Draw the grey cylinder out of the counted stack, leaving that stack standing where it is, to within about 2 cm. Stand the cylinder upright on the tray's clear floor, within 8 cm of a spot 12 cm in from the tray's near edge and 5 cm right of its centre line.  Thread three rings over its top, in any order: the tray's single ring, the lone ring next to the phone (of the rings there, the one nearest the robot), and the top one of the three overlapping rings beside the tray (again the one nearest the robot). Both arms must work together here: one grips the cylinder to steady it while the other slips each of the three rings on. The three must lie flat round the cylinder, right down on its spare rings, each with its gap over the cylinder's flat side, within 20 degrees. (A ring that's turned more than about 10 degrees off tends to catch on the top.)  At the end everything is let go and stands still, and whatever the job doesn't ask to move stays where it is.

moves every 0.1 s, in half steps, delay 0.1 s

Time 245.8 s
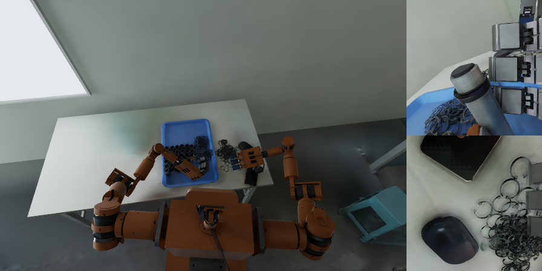C555 R577835418538587531572494431086e622775347 L486830429523510597596480479026e396778355

R500502471500506500500
R502502471500508500500
R501502473500508500500
R497502474500516500500
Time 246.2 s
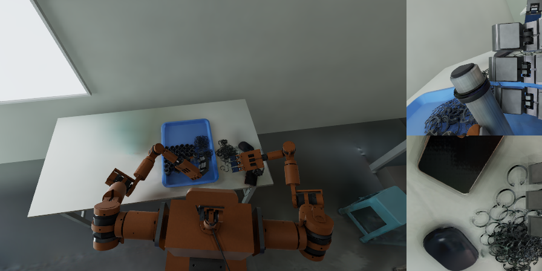C555 R576835412540587529568493427086e624782339 L486830429523510597596480479026e396778355

R493502473500524500500
R493502475500524500500
R493502475500524500500
R490502476502528501500
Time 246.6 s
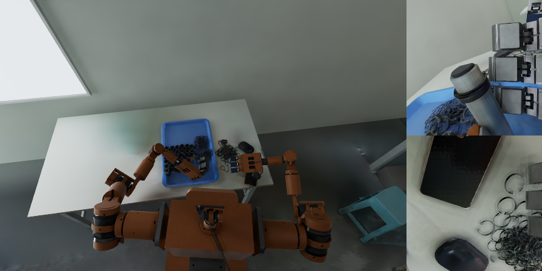C555 R575835407543587522556493417085e626789327 L486830429523510597596480479026e396778355

R491504479502524501500
R492504477500524500500
R488502476500526500500
R490502478501524498500
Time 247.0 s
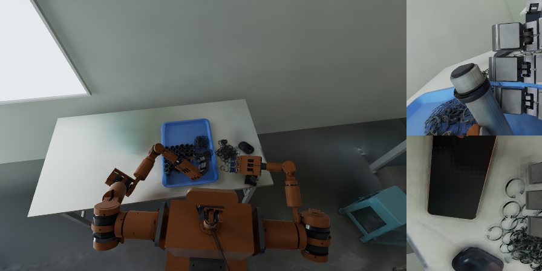C555 R574835402547587513539493408085e625795314 L486830429523510597596480479026e396778355

R489502480501524498500
R486502477500528500500
R488502478500524500500
R487502480500524500500
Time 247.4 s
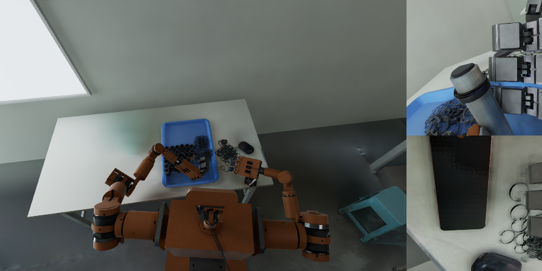C555 R571835398549587504521493402085e622799302 L486830429523510597596480479026e396778355

R485502479500526500500
R485502481500524500500
R486502484500522500500
R486502484501520498500
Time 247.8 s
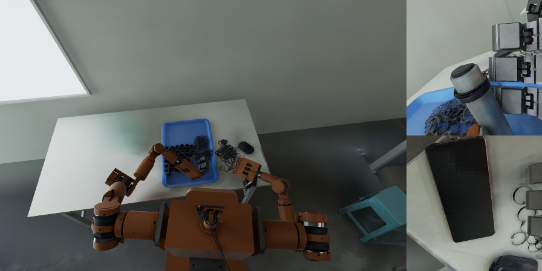C555 R569835395549587495503492400085e616802291 L486830429523510597596480479026e396778355

R488502484501518498500
R489500487500516500500
R489500488500516500500
R488500490500514500500e452500470
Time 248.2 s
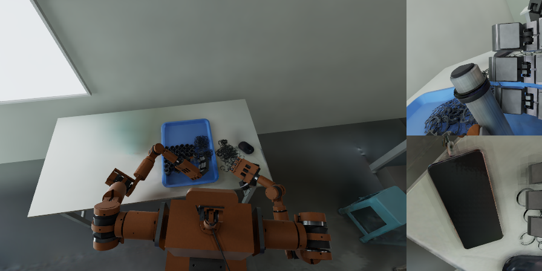C555 R567835392548587489490493401085e608802284 L486830429523510597596480479026e396778355

R490502491500512500500
R488502490499512502500
R492502491500512500500
R491500493500510500500
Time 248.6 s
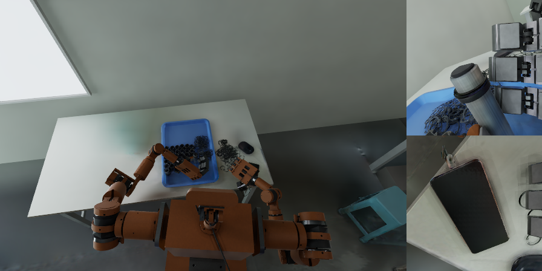C555 R565835390547587484481493402085e600802279 L486830429523510597596480479026e396778355

R493500494500508500500
R495500495500506500500
R495500496500506500500
R495502496500506500500
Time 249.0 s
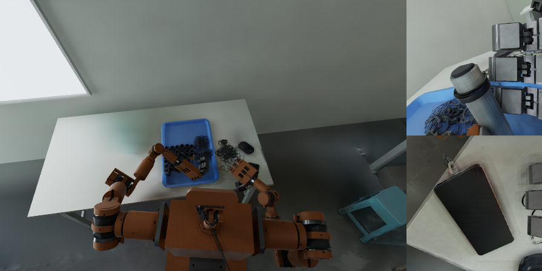C555 R564835389545587482475493404086e595801275 L486830429523510597596480479026e396778355

R495502496500506500500
R495500496500506500500
R495500496
R495500496500504500500
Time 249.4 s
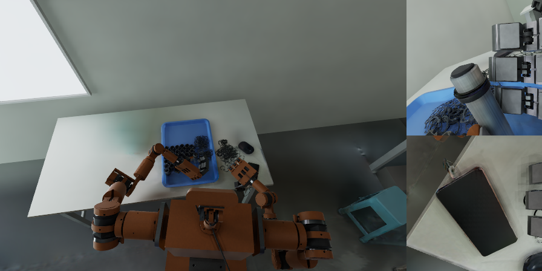C555 R563835388545587480471493405086e591800273 L486830429523510597596480479026e396778355

R495500496500506500500
R495500496500506500500
R495500496500506500500
R495500496
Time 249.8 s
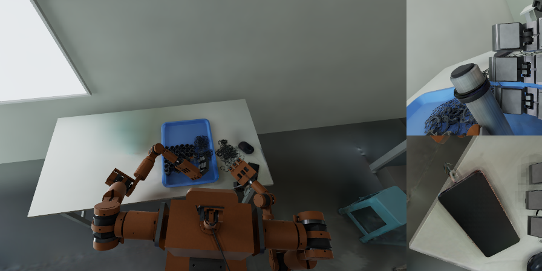C555 R562835387544587478467493406086e588799271 L486830429523510597596480479026e396778355

R495500496500504500500
R495502496500506500500
R495502496
hold
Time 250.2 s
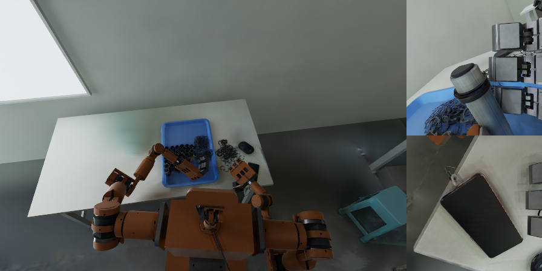C555 R562835387543587477463493407086e584798270 L486830429523510597596480479026e396778355

hold
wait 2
R500494500
R500486500
R500482500
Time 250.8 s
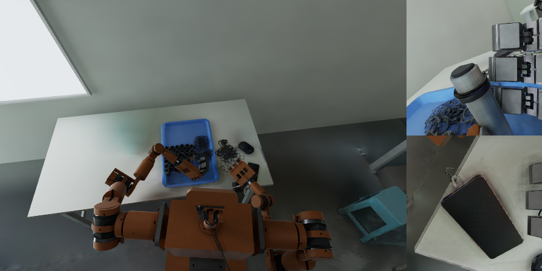C555 R561835386543587476463492407086e584798269 L486830429523510597596480479026e396778355

R500482500
R505488512500490500500
R512494522500478500500
R518494526501474498500
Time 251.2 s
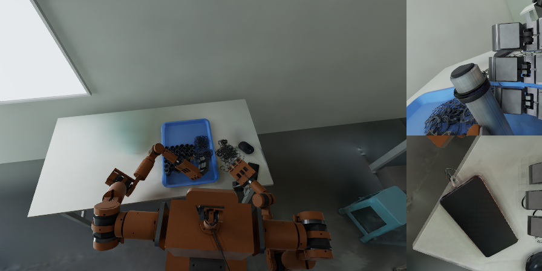C555 R561832387543587478468492406086e586799273 L486830429523510597596480479026e396778355

R516496523500474500500
R516494525500474500500
R516494525500474500500
R516494525502474501500
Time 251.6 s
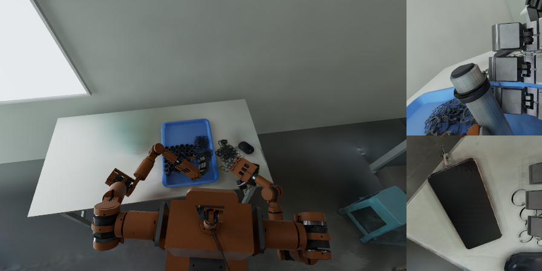C555 R564832392547587486487492401086e601802285 L486830429523510597596480479026e396778355

R516496525502472501500
R516496525500474500500
R516494525500476500500
R516494525500474500500
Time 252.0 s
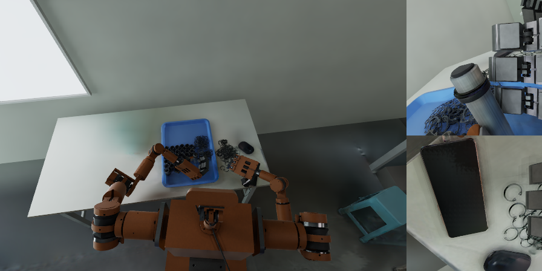C555 R567831397549587496506492400086e613802296 L486830429523510597596480479026e396778355

R514494525500474500500
R514492525500474500500
R516492525500474500500
R514494525500474500500
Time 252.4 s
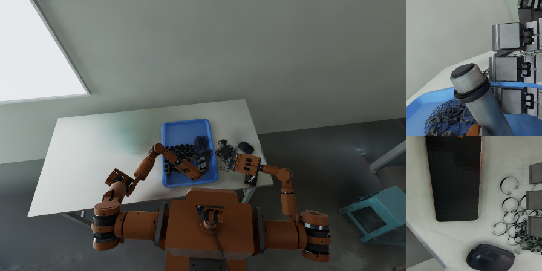C555 R570830402549587505525492403086e619798308 L486830429523510597596480479026e396778355

R512494522500476500500
R510494522500478500500
R511494520502480501500
R510494517502482501500
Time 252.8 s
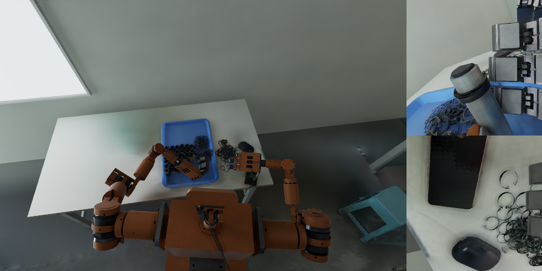C555 R573829406547587514541492409086e623794319 L486830429523510597596480479026e396778355

R508496515500484500500
R508496515500486500500
R508496515500486500500
R507496512500488500500
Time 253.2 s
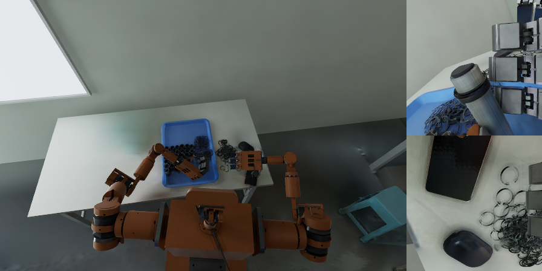C555 R574829409545587520551493414086e624790327 L486830429523510597596480479026e396778355

R505496512500488500500
R505496510500490500500
R504496507500492500500
R502498507500494500500
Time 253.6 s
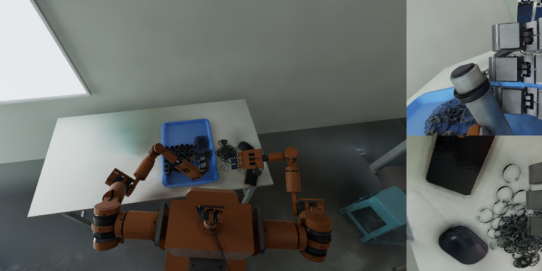C555 R576829411544587523558492419086e624787332 L486830429523510597596480479026e396778355

R504498507500494500500
R504498507500492500500
R502498507500492500500
R502498507
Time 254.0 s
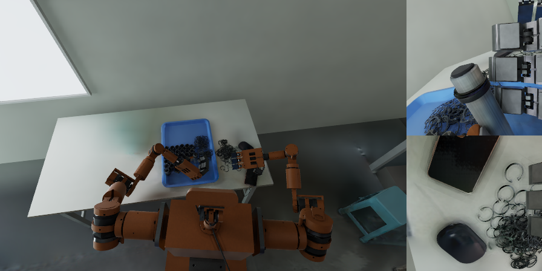C555 R577829412543587525562492422086e624784336 L486830429523510597596480479026e396778355

R502496507501496502500
R503498505502494501500
R503498505
R503498505500496500500
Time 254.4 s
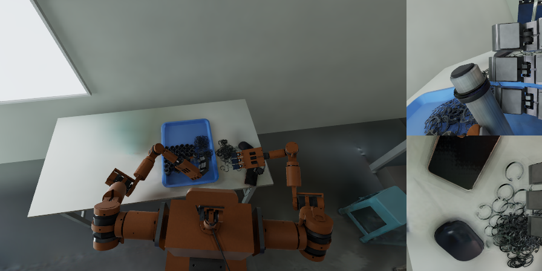C555 R577828413541587527564493424086e624782338 L486830429523510597596480479026e396778355

R503498505500494500500
R501498504
R500498506500496500500
R502498507500494500500
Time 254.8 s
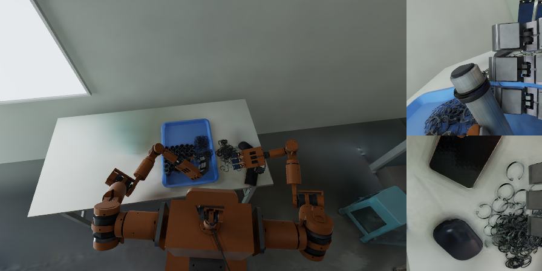C555 R578828414541587528567492426086e624781341 L486830429523510597596480479026e396778355

R503498505
R501498504500496500500
hold
hold
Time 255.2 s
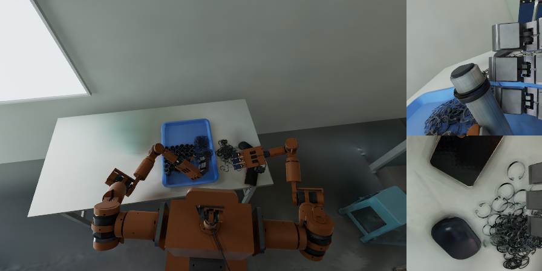C555 R578828415540587529569492428086e624779343 L486830429523510597596480479026e396778355

hold
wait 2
R499504502
R497508503
R497510503
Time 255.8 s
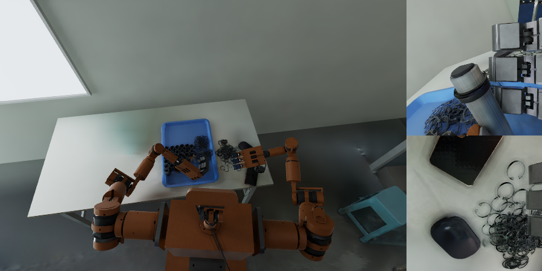C555 R578829415540587529570492429086e623778343 L486830429523510597596480479026e396778355

R497508503
R498508501
R498506501
R498506501
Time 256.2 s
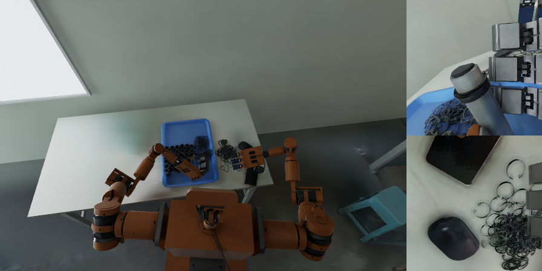C555 R577830415539587529570493429086e623778344 L486830429523510597596480479026e396778355

R498506501
R498506501
R498504501
R498504501
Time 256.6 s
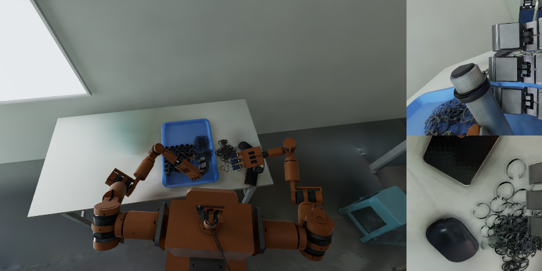C555 R577831416539587529570493429086e622778344 L486830429523510597596480479026e396778355

R499504502
R499504502
R498504501
R499504502
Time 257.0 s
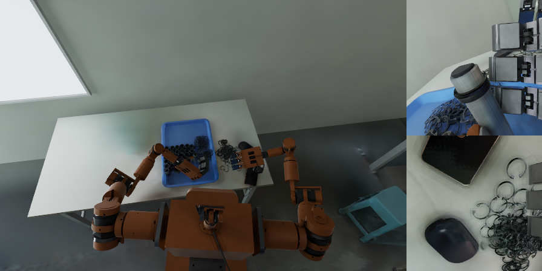C555 R576832416539587529570493429086e622778344 L486830429523510597596480479026e396778355

R499504502
R498506501
R498504501
R499504502
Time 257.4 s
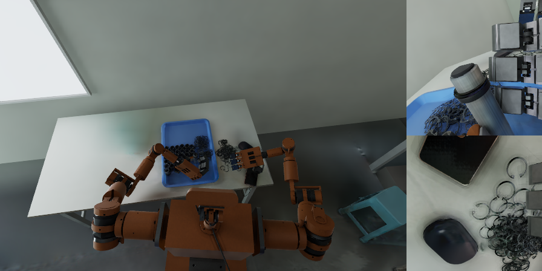C555 R576833416539587529570493429086e621778344 L486830429523510597596480479026e396778355

hold
hold
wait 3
R504502501
R504502501
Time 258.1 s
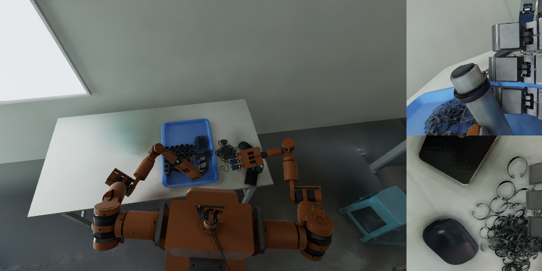C555 R576834416539587529570493429086e621778345 L486830429523510597596480479026e396778355

R504502501
R503502503
R503502503
R502504501
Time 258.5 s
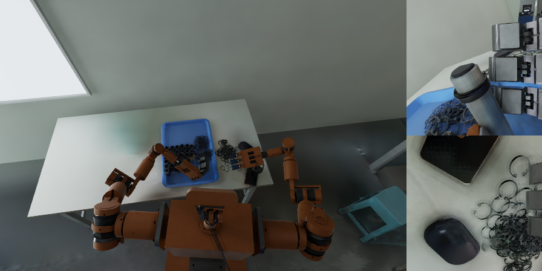C555 R576834417539587529570493428086e621777345 L486830429523510597596480479026e396778355

R501504498
R500504500
R500504500
R500504500
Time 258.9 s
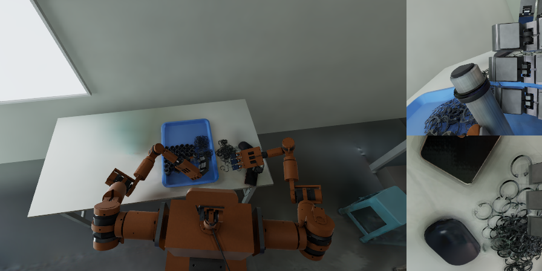C555 R577835417539587529570493429086e621777345 L486830429523510597596480479026e396778355

R500504500
R500506500
R500500500
R500500500
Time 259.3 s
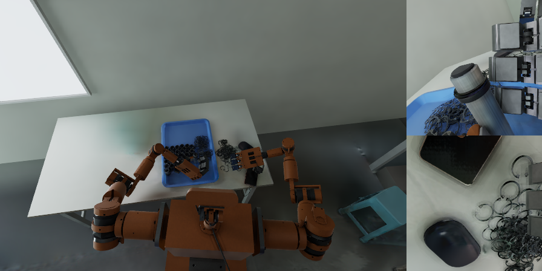C555 R577835417539587529570493429086e621777345 L486830429523510597596480479026e396778355

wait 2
R500502500
R500504500
R499504496
R498502491
R499500489500506500500
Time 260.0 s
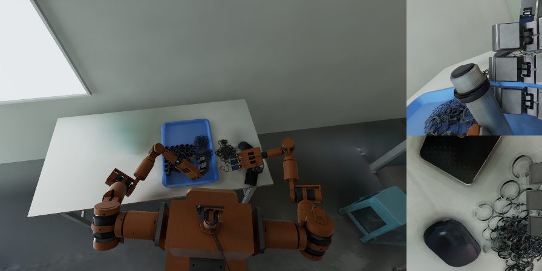C555 R576835417539587530570493429086e621778345 L486830429523510597596480479026e396778355

R497502489499512502500
R497504489500514500500
R497502489500512500500
R498502491500510500500
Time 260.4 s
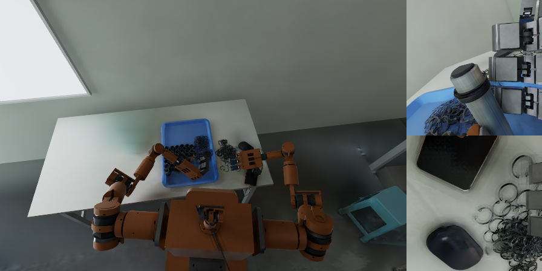C555 R575835415541587527564493424086e622782339 L486830429523510597596480479026e396778355

R499502496500506500500
R499502496500504500500
R500502494500506500500
R500502494500506500500
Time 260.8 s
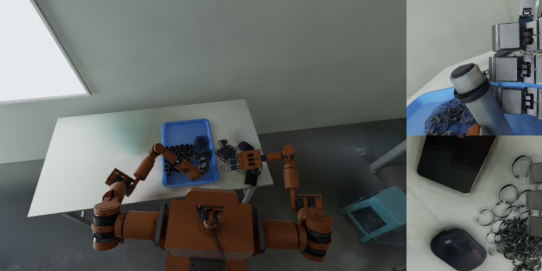C555 R575836414542587525561493421086e623785336 L486830429523510597596480479026e396778355

R498502493500504500500
R498502493500504500500
R499502496500504500500
R499502496500504500500
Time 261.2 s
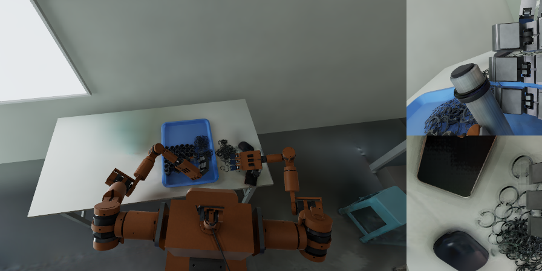C555 R575836412543587523558493419085e623787332 L486830429523510597596480479026e396778355

R499500496500506500500
R498500493
R498502493500504500500
R499502496
